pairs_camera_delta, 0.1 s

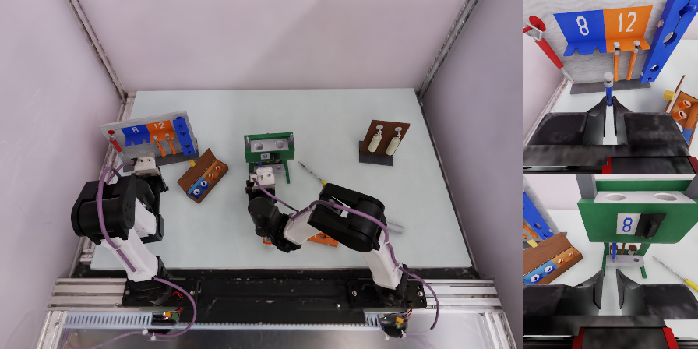R -8 17 1010, -12 -80 59, 99 -11 4, 26. L -334 -16 1038, -15 -77 62, 99 -11 10, 10. Camera 960, -1 -51 -86

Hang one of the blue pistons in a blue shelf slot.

R: position x=+5 y=-5 z=+8 rotation rx=+1.5 ry=+1.0 rz=+2.3 grip=+1 | L: position x=-16 y=-13 z=+10 rotation rx=+0.1 ry=+0.3 rz=-4.1 grip=-10
